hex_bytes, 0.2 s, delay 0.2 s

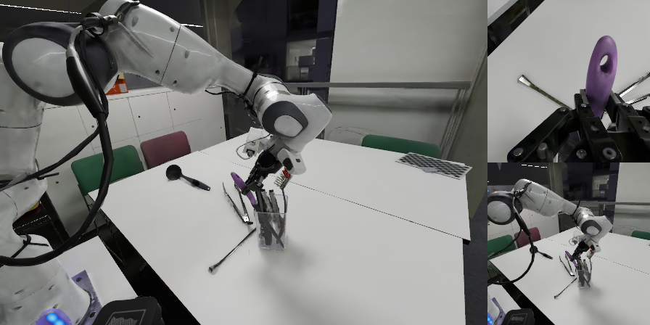R -16 360 584, -60 78 17, 14 -11 98, 25. Camera 586, -3 42 91, 100 6 0

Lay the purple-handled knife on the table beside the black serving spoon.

7FB8007FA800800800FE6
